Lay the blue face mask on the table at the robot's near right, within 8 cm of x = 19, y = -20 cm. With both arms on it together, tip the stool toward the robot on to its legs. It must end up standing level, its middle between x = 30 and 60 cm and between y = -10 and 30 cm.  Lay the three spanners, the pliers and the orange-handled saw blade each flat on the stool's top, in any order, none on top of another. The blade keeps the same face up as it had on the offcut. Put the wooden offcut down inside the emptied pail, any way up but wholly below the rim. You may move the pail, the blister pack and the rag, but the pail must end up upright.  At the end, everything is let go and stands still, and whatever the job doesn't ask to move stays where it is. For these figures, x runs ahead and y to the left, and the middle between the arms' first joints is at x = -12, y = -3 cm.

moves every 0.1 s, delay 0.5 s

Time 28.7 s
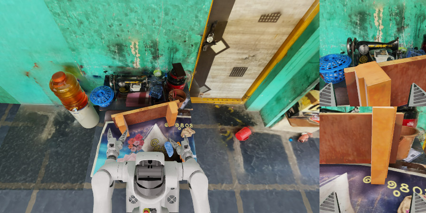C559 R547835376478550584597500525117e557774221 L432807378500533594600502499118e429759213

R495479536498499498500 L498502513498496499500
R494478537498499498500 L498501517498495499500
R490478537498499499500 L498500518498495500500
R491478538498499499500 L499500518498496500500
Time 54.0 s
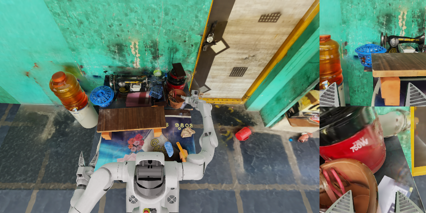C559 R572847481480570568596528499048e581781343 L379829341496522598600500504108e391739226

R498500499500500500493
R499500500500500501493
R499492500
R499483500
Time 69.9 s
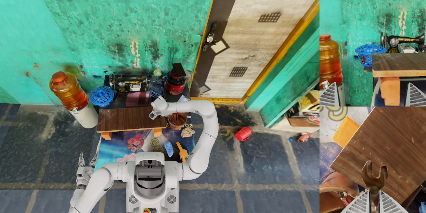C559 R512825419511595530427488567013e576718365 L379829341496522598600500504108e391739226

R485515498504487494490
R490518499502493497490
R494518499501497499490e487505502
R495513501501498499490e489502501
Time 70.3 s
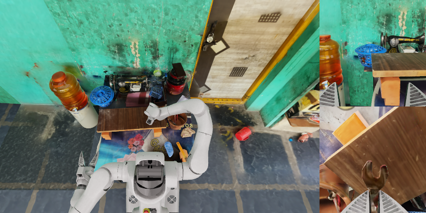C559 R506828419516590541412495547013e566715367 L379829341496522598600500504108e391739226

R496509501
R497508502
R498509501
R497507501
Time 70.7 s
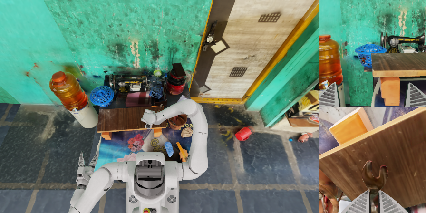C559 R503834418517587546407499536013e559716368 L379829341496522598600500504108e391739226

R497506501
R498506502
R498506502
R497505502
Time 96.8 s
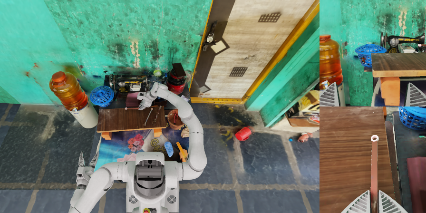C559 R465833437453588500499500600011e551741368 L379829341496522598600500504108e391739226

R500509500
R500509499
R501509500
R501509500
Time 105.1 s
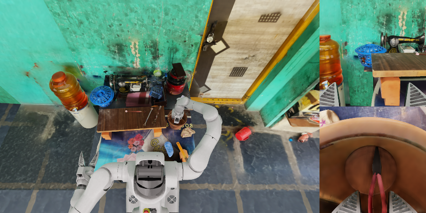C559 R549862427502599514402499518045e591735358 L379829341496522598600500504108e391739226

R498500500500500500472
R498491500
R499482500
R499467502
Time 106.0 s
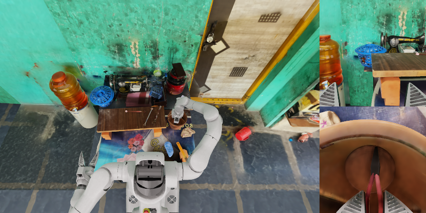C559 R549856427503599515402500518029e592732358 L379829341496522598600500504108e391739226

R500452506
R500452506
R501469505
R501487504
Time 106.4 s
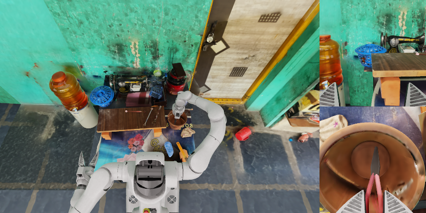C559 R549838429503599514402500518029e595725356 L379829341496522598600500504108e391739226

R501497501
R500498501
hold
hold
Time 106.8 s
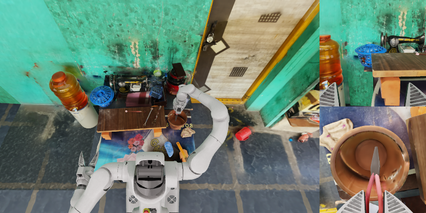C559 R549822430502599515402500518029e595719355 L379829341496522598600500504108e391739226

hold
hold
hold
hold
R485500498498507503490
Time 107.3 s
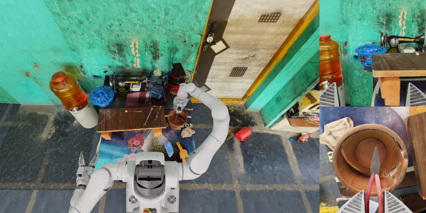C559 R549822431502599515402500518029e595718356 L379829341496522598600500504108e391739226

R470499496495514505490
R478501498497510503490
R479503498497509503490
R470502495495514505490
R478502498497510504490
R479503498497510503490
R470502496495514505490e486497507
R478503497496509504490e488494506
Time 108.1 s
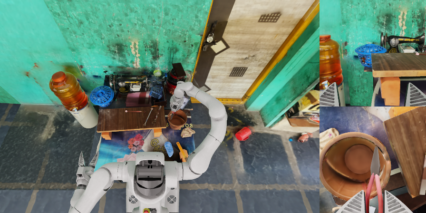C559 R539820429498600510406495533029e591718358 L379829341496522598600500504108e391739226

R480502499497509503490
R470501498496514505490
R479503498497510503490
R480505497497510503490
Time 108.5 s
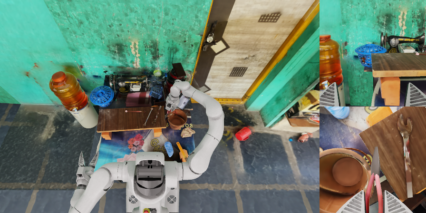C559 R527820427491600504414491550029e587719360 L379829341496522598600500504108e391739226

R470505496495514505490
R478505497497510503490
R479507497497510503490
R469506495495514505490e487503505
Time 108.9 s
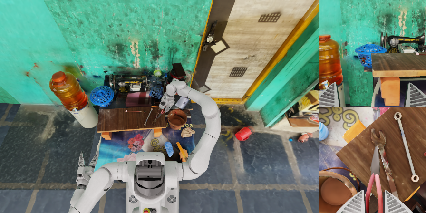C559 R518820427486599501422489562029e583718363 L379829341496522598600500504108e391739226

R477506496496509503490e489501504
R480508498497509503490
R472509497495514505490
R479508496496510503490
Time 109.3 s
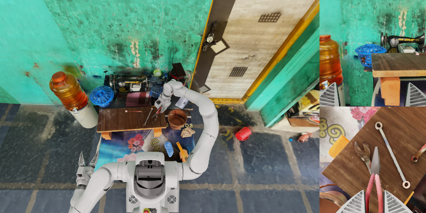C559 R509821426481598499433488573029e580719364 L379829341496522598600500504108e391739226

R479509496497510503490
R470509497496514505490
R479509495496510503490
R479510495496510503490
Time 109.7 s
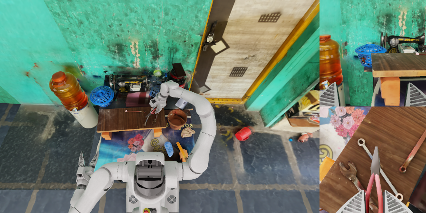C559 R496822424472596496449489585029e576721366 L379829341496522598600500504108e391739226

R470509497495514505490
R479509496496510503490
R480511496496510503490
R471510496495514505490
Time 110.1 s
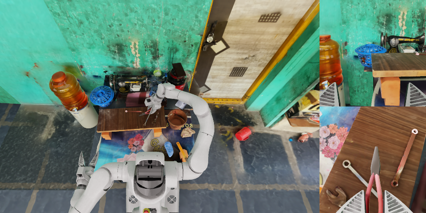C559 R486824423467594496462491592029e572724367 L379829341496522598600500504108e391739226

R480510495496510503490
R481513495496509502490e492521500
R476513497496512504490e491524500
R483518494496510503490
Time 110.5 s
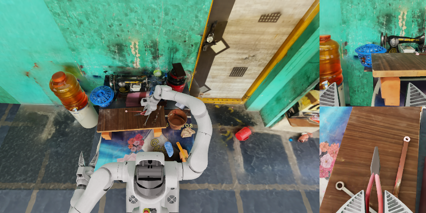C559 R477825422461592497476493597029e569727368 L379829341496522598600500504108e391739226

R492520494497505501490
R495520496
R497519498
R498514498500501500490
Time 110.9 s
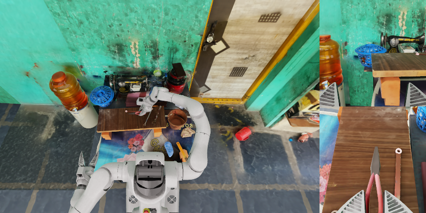C559 R465828422453588500495498600029e565734368 L379829341496522598600500504108e391739226

R501513499
R502513498
R502512498
R502511499
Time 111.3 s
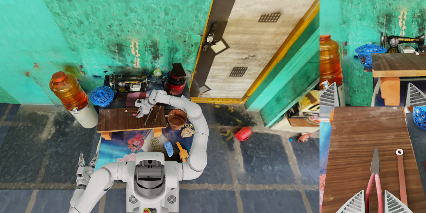C559 R462833421452588499500501600029e563739368 L379829341496522598600500504108e391739226

R502511499
R503511500
R503511500
R502509499
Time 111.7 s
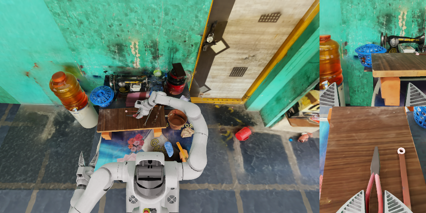C559 R461837421451587500501501600029e562741368 L379829341496522598600500504108e391739226

R502507499
R503506499
R503505499
R503505499
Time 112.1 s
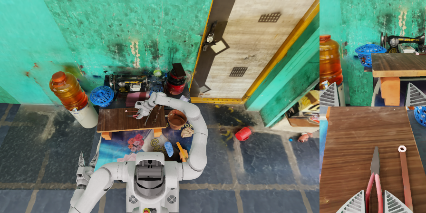C559 R461839421451587500501501600029e562742368 L379829341496522598600500504108e391739226

R503505499
R502504499
R501502500
hold
hold
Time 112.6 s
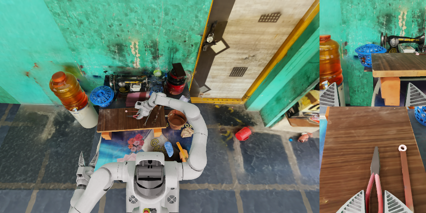C559 R461840421452587500501501600029e562743367 L379829341496522598600500504108e391739226

hold
R500500500500500500517
R500500500500500500517
R500500500500500500515
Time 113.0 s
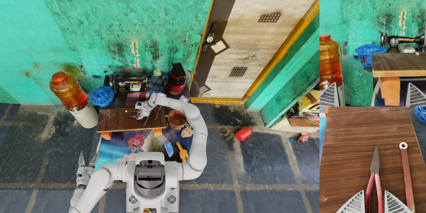C559 R462841420452588500500500600029e562743367 L379829341496522598600500504108e391739226

hold
hold
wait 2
R503477498500498500500
R506454497500497499500
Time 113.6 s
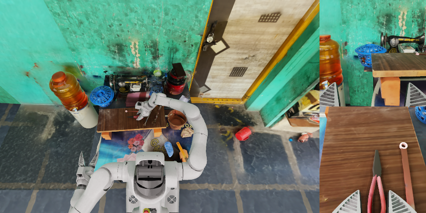C559 R462841420452588500500500600043e562743367 L379829341496522598600500504108e391739226

R517462493502491499500
R526480487503484499500
R520493490502489499500
R518494491502489500500e517498496
R526497484503484499500e521499494
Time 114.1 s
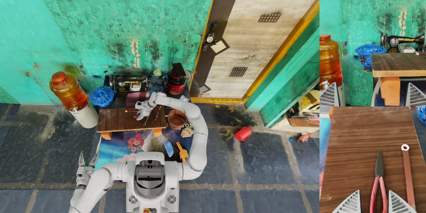C559 R462836419453588498498501600043e564741368 L379829341496522598600500504108e391739226

R518497488501489500500
R519497488501489500500
R527498485503484499500
R519497490502489499500
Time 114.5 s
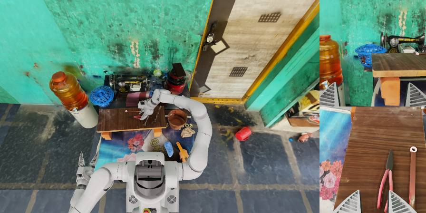C559 R472829414456589493479498598043e571734367 L379829341496522598600500504108e391739226

R518496489502489499500
R526498484502484499500
R518497489501489500500
R519497489502489500500
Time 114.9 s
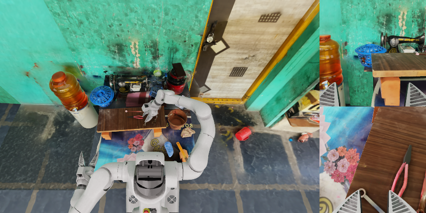C559 R481829408459590486459495591043e578733365 L379829341496522598600500504108e391739226

R527498484503484499500
R519498489501489499500
R518497489501489499500
R527498485503484499500
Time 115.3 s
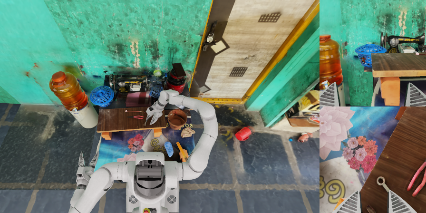C559 R488829403462591482446494584043e582732363 L379829341496522598600500504108e391739226

R519498489502489499500
R519498489502489499500
R527499484503484499500e509487495
R519499489501489499500e506486497
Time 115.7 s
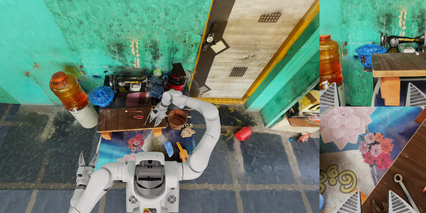C559 R498829397468592477430493571043e587730361 L379829341496522598600500504108e391739226

R516496492502489500500
R524500486503484499500
R519501489502489499500
R518501489502489500500
